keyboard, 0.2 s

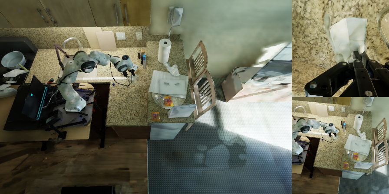R -147 1509 1068, 16 98 7, -41 0 91, 9. Camera 1644, 0 89 45, 100 0 0

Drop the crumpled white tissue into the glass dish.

> a4 r10 w7 e8 x9
